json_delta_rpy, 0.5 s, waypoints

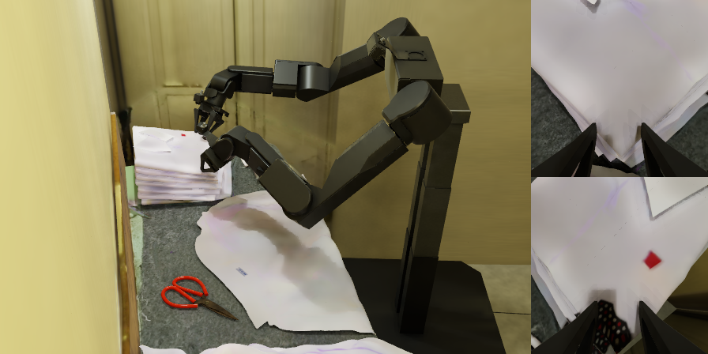R 716 -210 102, 37 58 -73, 84 -54 0, 40. L 673 -10 108, 53 -34 -78, -54 -84 0, 43. Base. Camera 431 1638 1251, 3 -81 -58, -100 -4 0

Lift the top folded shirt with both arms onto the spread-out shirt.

{"right": {"position": {"x": -0.5, "y": 0.5, "z": -4.7}, "rotation": {"roll": -0.2, "pitch": 0.2, "yaw": 0.2}}, "left": {"position": {"x": 0.8, "y": 0.8, "z": -7.2}, "rotation": {"roll": 0.6, "pitch": 0.7, "yaw": 0.0}, "grip": 0.42}}
